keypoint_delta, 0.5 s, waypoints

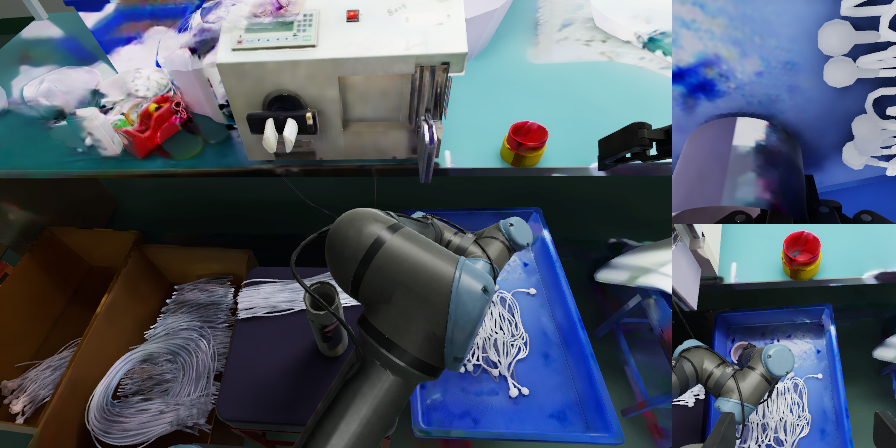R 357 369 354, 2 87 49, 99 3 -10, 87. L 180 948 550, -49 85 21, -40 0 -91, 9. Camera 700, -7 79 61, 100 9 0

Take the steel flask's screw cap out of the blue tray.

L499422470516509502509509487
